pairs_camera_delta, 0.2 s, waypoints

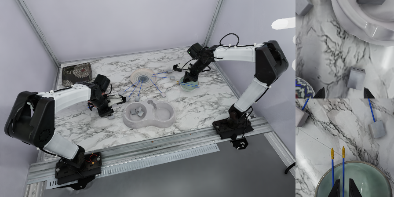R 225 -110 938, -36 45 82, 29 -78 56, 12. L -208 66 841, 14 42 90, 37 82 -44, 49. Camera 768, 0 -60 -80

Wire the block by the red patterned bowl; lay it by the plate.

R: position x=+0 y=+0 z=+0 rotation rx=+0.1 ry=-0.5 rz=-0.3 | L: position x=+2 y=+8 z=-4 rotation rx=-2.5 ry=+6.6 rz=+10.3 grip=+1
